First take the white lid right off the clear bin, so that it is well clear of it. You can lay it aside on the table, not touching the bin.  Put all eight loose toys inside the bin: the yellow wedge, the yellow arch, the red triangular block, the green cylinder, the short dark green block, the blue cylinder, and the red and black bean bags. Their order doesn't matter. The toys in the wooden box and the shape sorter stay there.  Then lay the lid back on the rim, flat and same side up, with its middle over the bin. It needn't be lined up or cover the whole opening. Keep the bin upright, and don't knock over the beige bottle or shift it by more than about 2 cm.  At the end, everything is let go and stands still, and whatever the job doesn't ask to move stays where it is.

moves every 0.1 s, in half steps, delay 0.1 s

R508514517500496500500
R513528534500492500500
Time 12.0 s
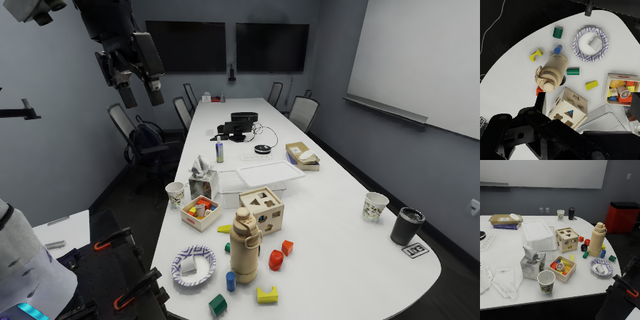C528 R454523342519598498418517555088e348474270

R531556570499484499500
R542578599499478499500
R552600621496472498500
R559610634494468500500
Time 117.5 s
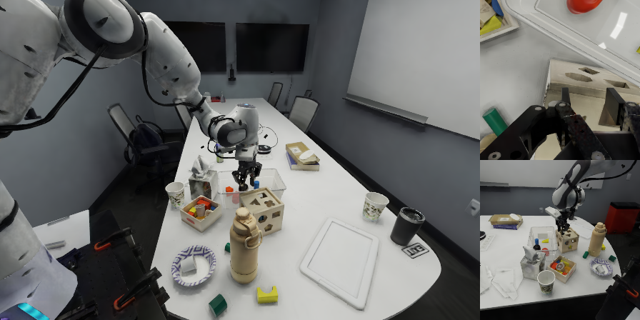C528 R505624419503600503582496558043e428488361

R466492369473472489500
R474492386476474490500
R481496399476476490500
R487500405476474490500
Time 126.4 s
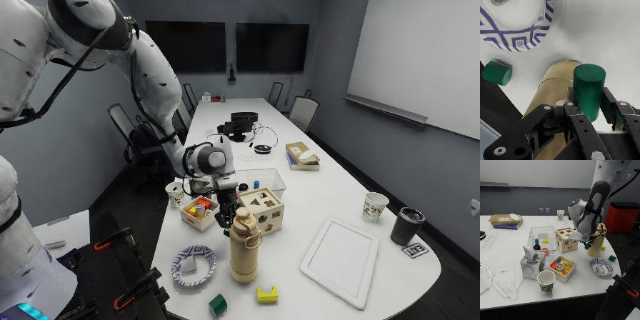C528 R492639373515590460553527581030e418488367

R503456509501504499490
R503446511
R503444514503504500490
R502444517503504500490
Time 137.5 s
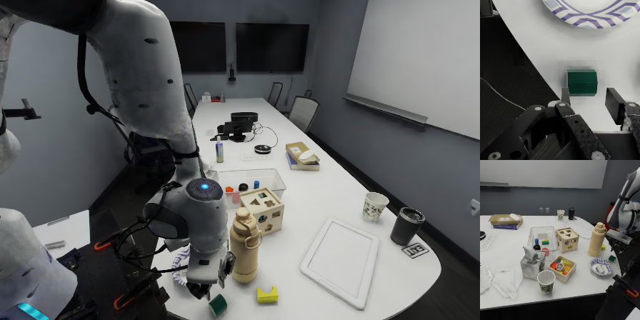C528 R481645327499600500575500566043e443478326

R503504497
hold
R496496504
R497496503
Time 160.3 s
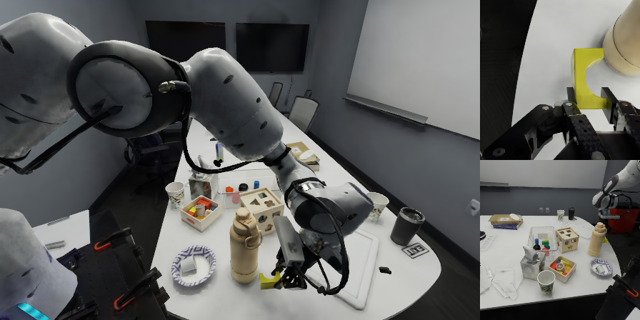C528 R523644335452588497493500600032e463509324

R493484498
R496490498
R496496498
hold
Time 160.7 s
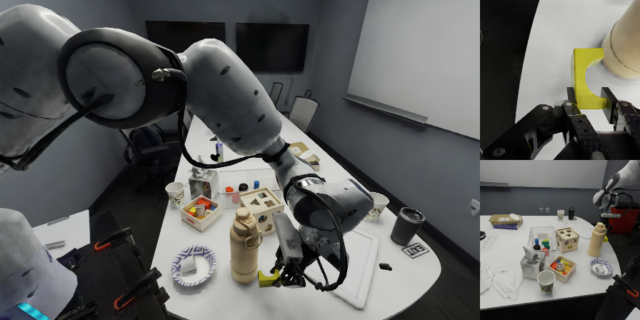C528 R522641334452588497494500600032e462507324

R500504500
R501504501
R504504502
R504504502
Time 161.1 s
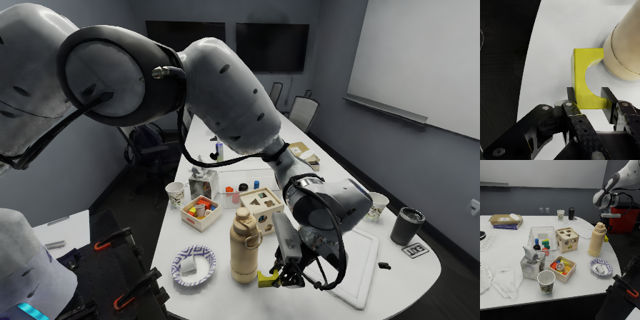C528 R522641334452587496494501600032e461506325

R504504502
R504504502
R504504502
R504504502
R504480502
R504458502499502499490
R504428502499504496490
R503402503499504496490
R497386503499506496490
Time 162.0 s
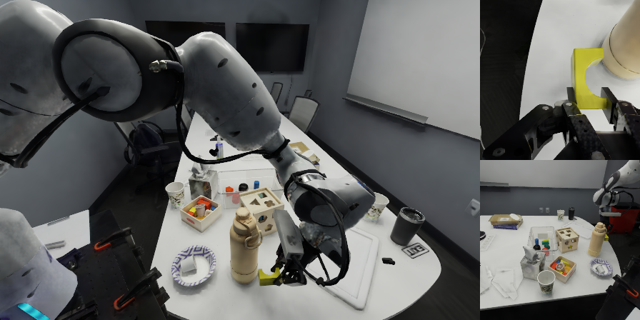C528 R523637334452588496495502600032e460504325

R490382501499506496490
R484386501499506496490
R482392498500506494490
R479398498500506494490
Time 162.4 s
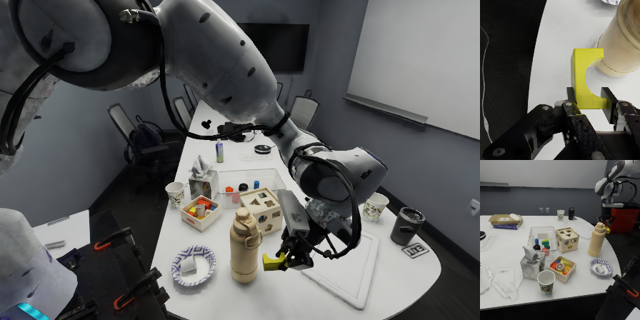C528 R525621335454589497498503600032e456495324

R479398498499506496490
R479390501499506496490
R482382504499506493490
R483370522499510490490
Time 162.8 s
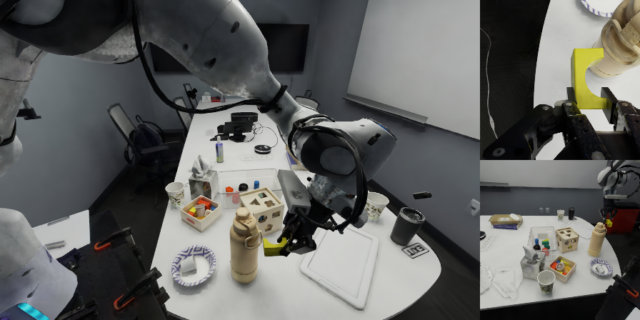C528 R525607335456590498501503600032e450486323

R482362539497512489490
R480384575497516486490
R479412603498518483490
R477466638498520483490
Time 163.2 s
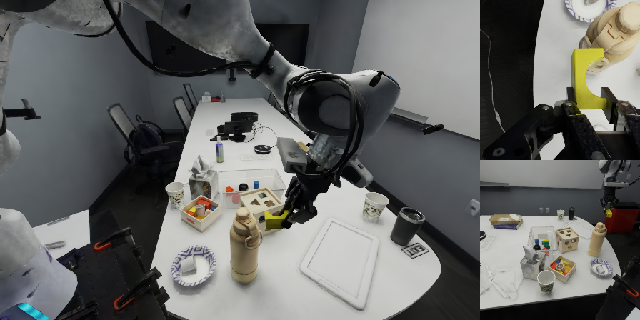C528 R525588341461592499507504600032e443477324

R478510659499522482490
R483550671500522480490
R488572672500522480490
R493580670500522480490
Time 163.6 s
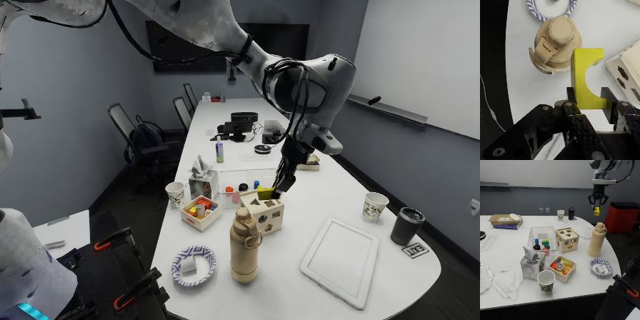C528 R522587365469595501517505598032e438475330

R499582670502524482490
R503584671502524482490
R507582673505524482490
R513578676505524482490
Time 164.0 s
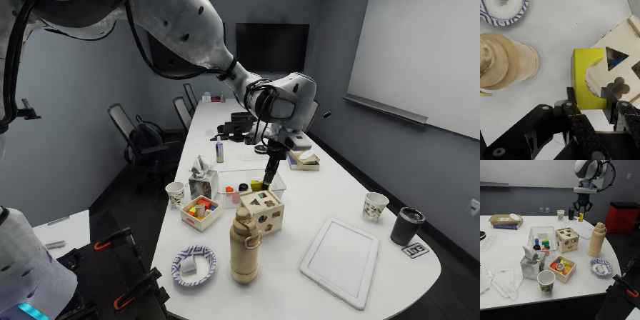C528 R519598390478598503528504596032e438479339

R517578680505522482490
R519578681506522483490
R520580686507522482490
R520584686507524482490
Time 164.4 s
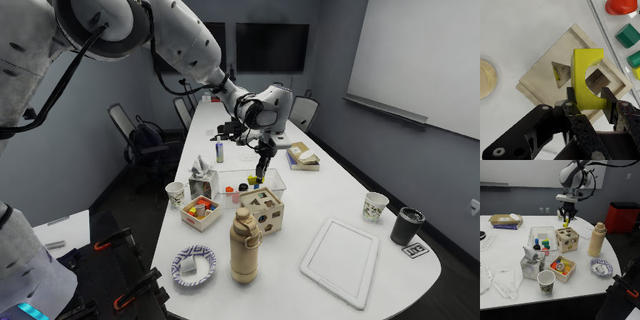C528 R518609415487599505539501592032e439489350

R520588686507524482490
R523594675507524482490
R526598663509524480490
R531606628508524479490
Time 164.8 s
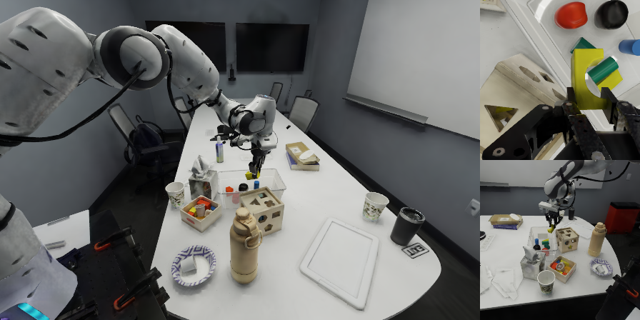C528 R516620441495599509549495587032e439503362

R533610598508524479490
R533616560508522479490
R532620536507520482490
R529606519506514486490
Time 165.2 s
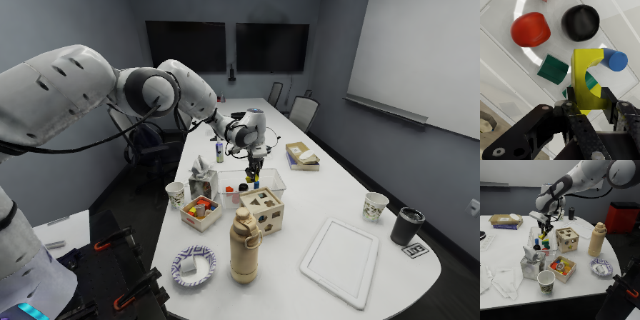C528 R517635454504599511558489580032e438519370

R525592512506510489490
R524566513506506492490
R519548515506502494490
R518526516504502496490
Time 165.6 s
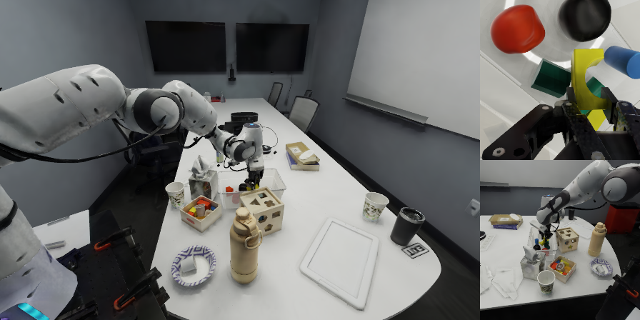C528 R518649454508599511562486577032e438529371

R517514515504500496490
R515508510
R514506509
R511506506
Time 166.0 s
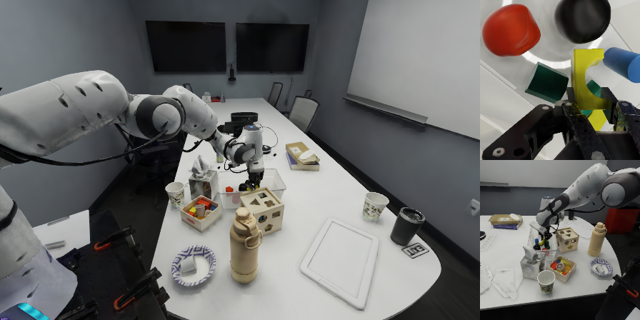C528 R519651455509599512562485577032e438532372

R511506506
R510506504
R508506503
R507504502
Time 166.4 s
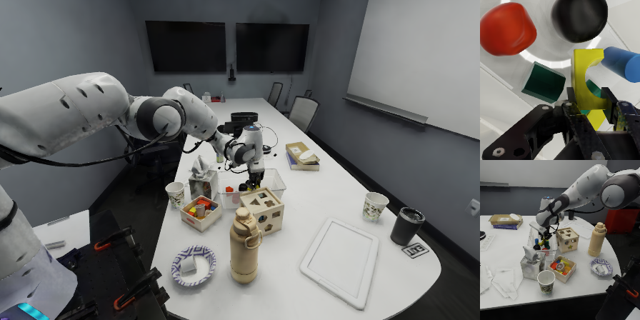C528 R520651455510599513562484577032e438534372

hold
hold
hold
R496498501
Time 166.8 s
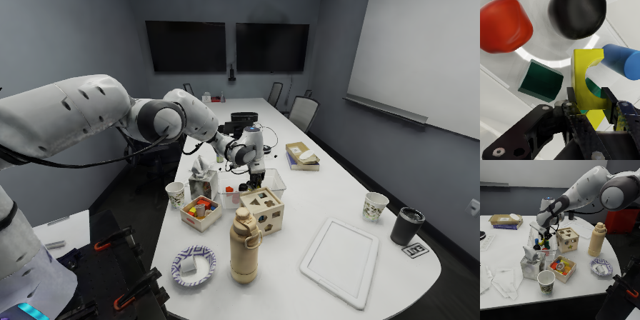C528 R521652456511599513562483577032e439535371

R496498501
R496498501
R496498501
R496498501
R496500501
R497498500
R497498500500500500514
R499498499500500500514
R499498499500500500514
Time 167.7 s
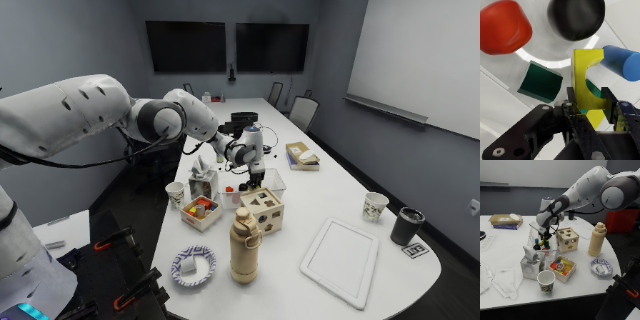C528 R521651456510599513562483577035e439535371

R497498497500500500508
hold
hold
R497498497
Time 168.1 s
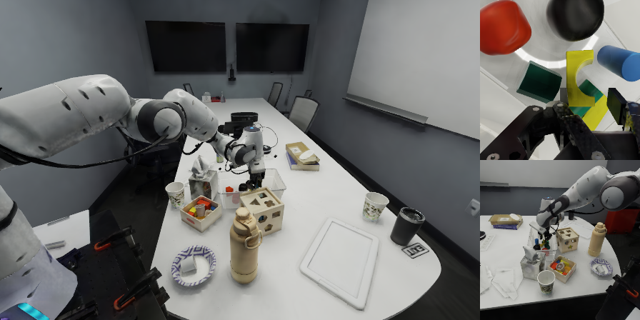C528 R521651456511598514562483577046e439535371

R497500497
R497500497
R497500497
R497498497
R497498497
R499498499
hold
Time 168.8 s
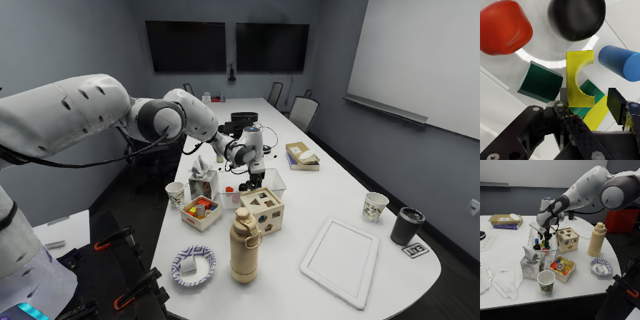C528 R520652456511599514562483577046e439534371

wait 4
R500478500
R501454499
R501418499
R500392497
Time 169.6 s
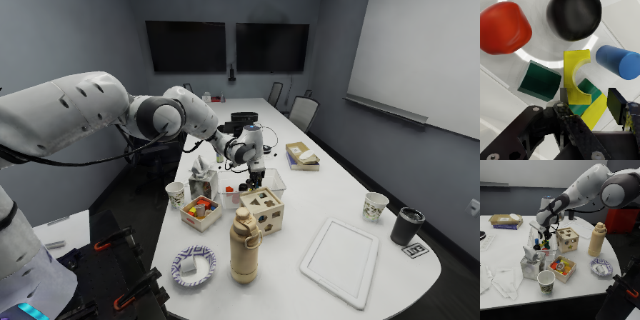C528 R521649456511598514562482577046e439531371

R505390485500500500500
R511398471
R535426441
R561450417496500501500
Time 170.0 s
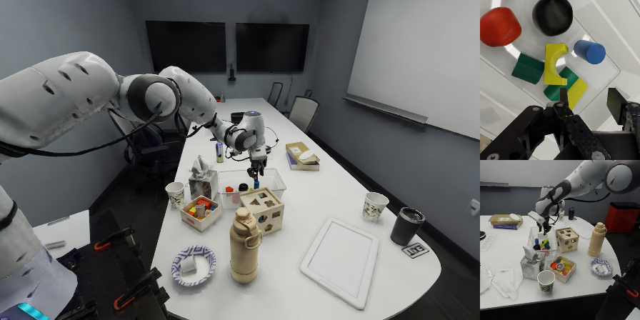C528 R523633457512598516562479575046e438520370

R579474406
R583490404
R581500411499498501500
R577504421
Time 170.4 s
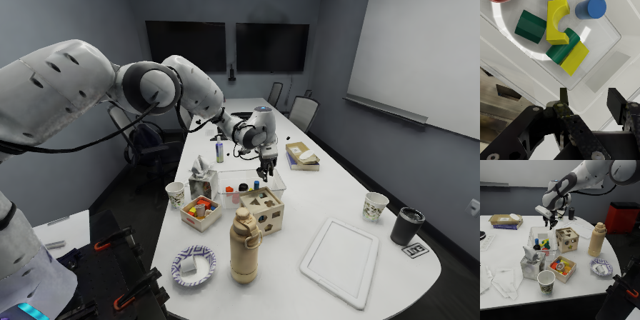C528 R534628445513598515563480575046e442515365

R590508414
R607512406
R618518390504496502500
R629522380507496502500
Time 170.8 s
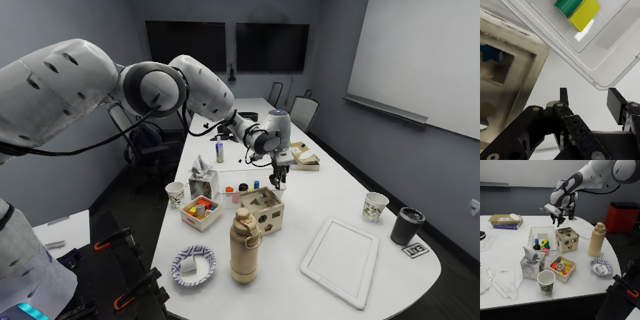C528 R547628429514598514563480575046e448516359

R620530368507498502500
R609534362507498502500
R590534356506496500500
R574534355506496500500
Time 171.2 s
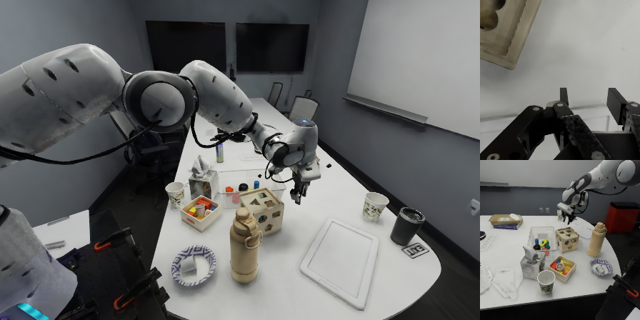C528 R563630406514598515563480575046e455518349

R554532348507496499500
R539534341507498499500
R525534338506498497500
R515528336506498497500
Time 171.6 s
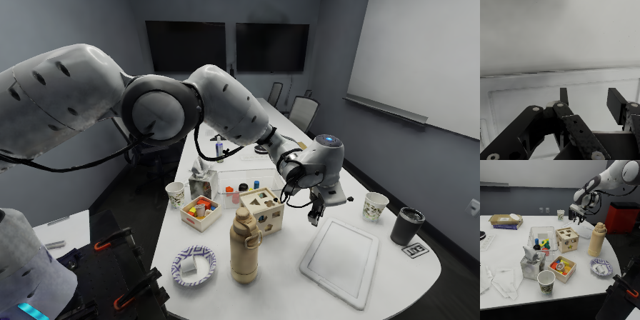C528 R571635382514598516563479574046e461519339

R509518353506498497500
R504510369506498497500
R504504394
R502504412
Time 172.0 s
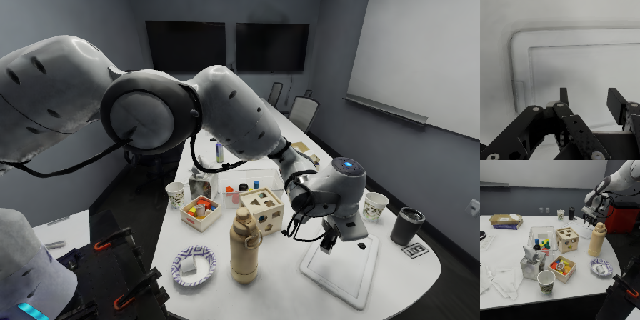C528 R573640358515597517563477574046e464516329

R503502439
R504502458
R503500477
R504498490
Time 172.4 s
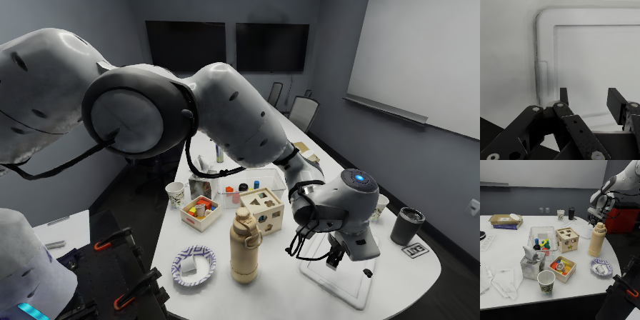C528 R573641348515597518563477574046e464515324

R507496496
R507496496
R509496495
R507498493
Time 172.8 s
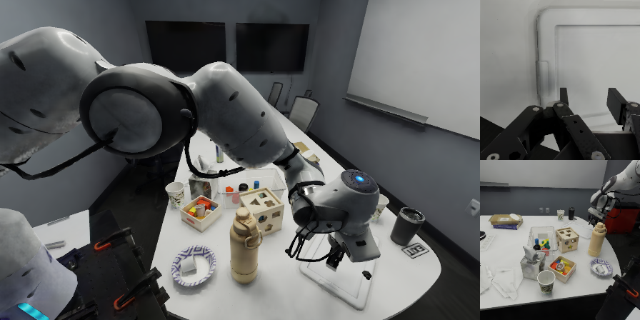C528 R573640348515597518563476574046e464514323

R506498494
R504500496
hold
hold
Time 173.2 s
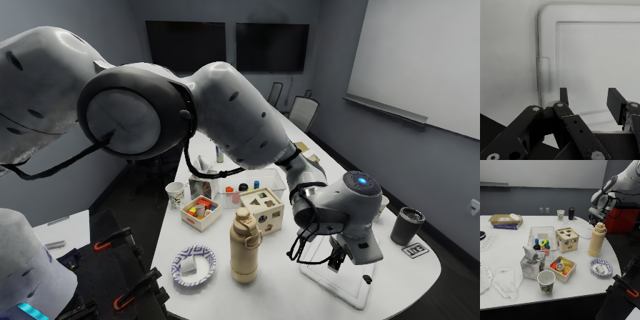C528 R573640347516597519562476574046e465514322

R503500503
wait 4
R497518494
R493536487
R489558480
R482578473
R482590473
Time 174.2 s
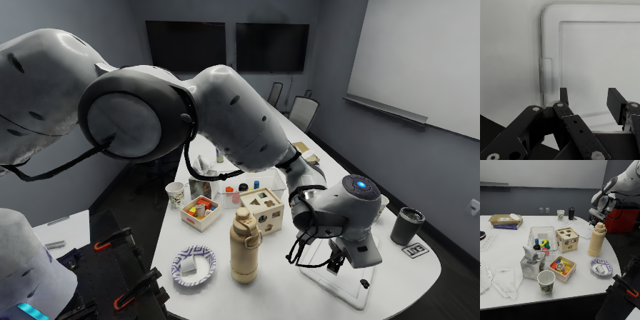C528 R572644345515597519562476574046e465517322

R484594477
R489584486
R497574494
R506554500
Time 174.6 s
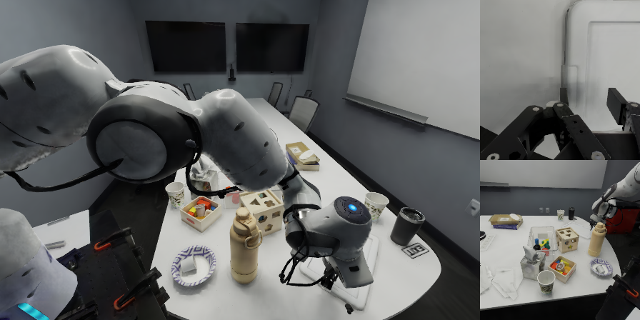C528 R569655342515597518563476574046e466521320

R513540502
R516532502
R516528502
R513528502
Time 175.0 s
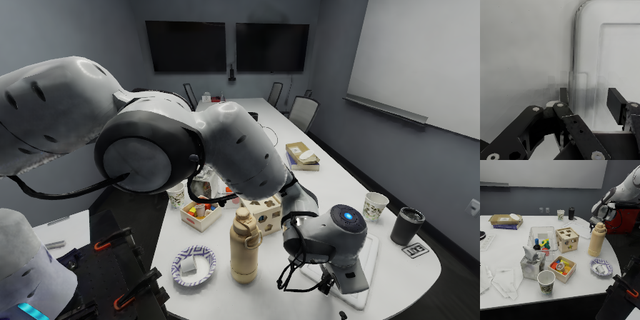C528 R568659342515597518563476574046e467525320

R513530502
R510526502
R511522500
R511518500
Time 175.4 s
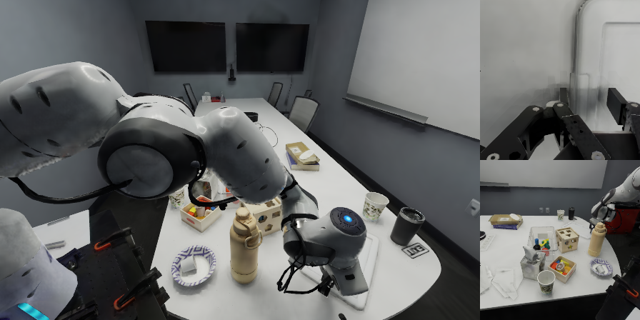C528 R569661342515597519563476574046e467527320

R511514500
R510514502
R508514500
R506514500
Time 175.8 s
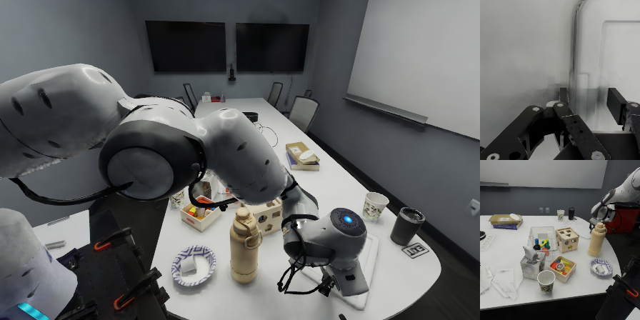C528 R569662342515597519562476574046e467528320

R506512500
R503506500
R500506500
R497506500
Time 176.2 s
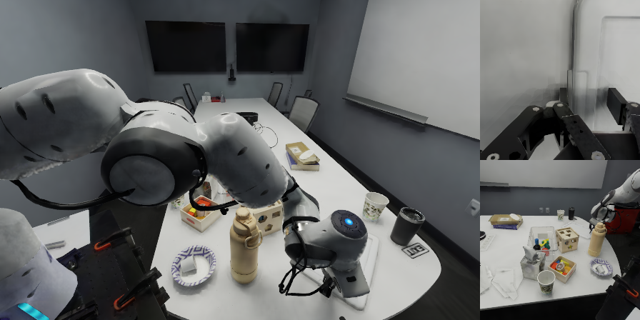C528 R571662342516597519562475574046e467530320

R494506500
R494506500
R494506500
R494506500
R494506500
R494506500
R494506500
R494506500501500501460
R494504500501500501460
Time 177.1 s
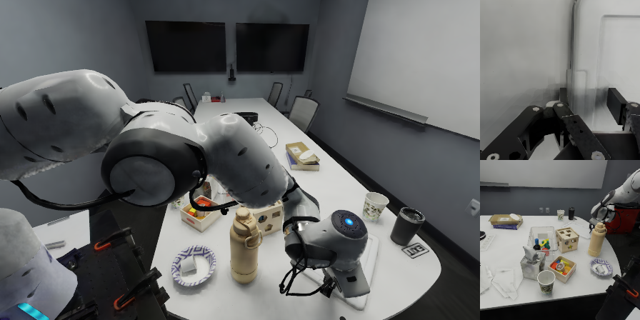C528 R571662342516597519562475574045e467530320

R494504500501500501460
R492498500501500501467
R493484501501500501472
R493470501501500501472
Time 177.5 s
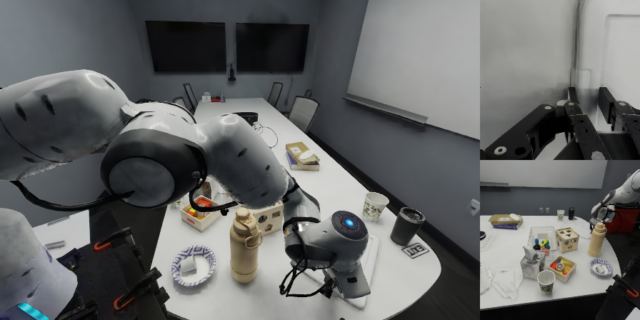C528 R571663342516597520562475574029e468530320

R493440501501500501472
R493408501
R492388500
R489376500
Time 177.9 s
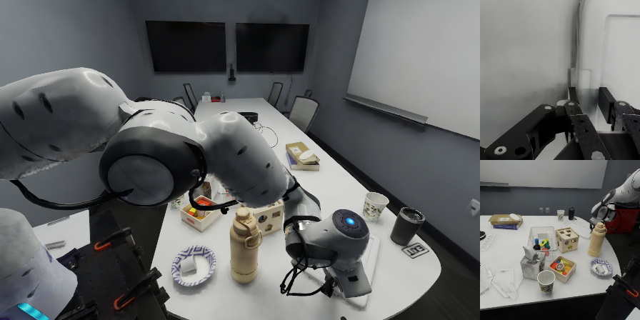C528 R572660342517597520562474574028e467528319

R482390498
R476408495
R473434495
R475450494
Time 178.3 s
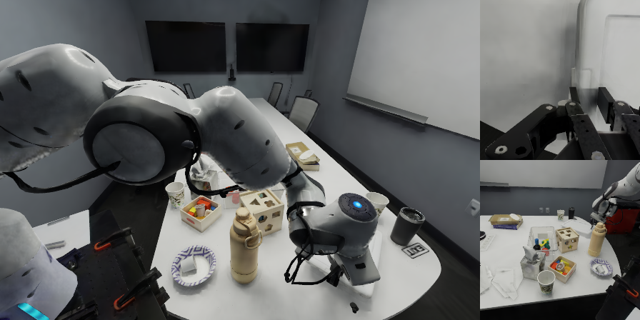C528 R573649343518596520561473574027e466520319

R475460494
R479462495
R482462495
R485460495
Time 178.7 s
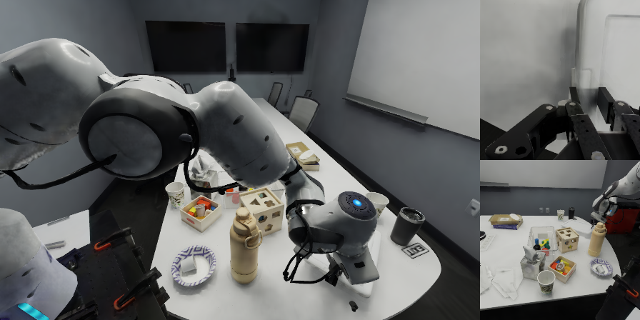C528 R572649343517596520561474575027e466518319

R487460495
R490466496
R493476496
R497488497
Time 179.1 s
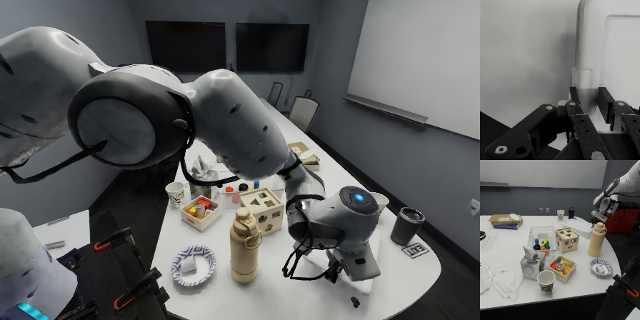C528 R570645342516597521561474575027e465515319

hold
R503506500
R506508500
R506506500
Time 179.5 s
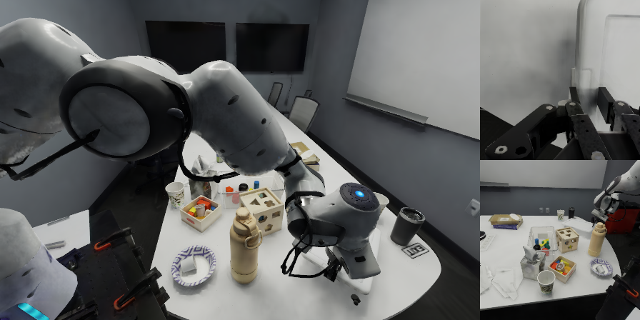C528 R569643342515597521562475574027e465512319

R507504502
R507504502
R507504502499500499477
R507504502499500499483
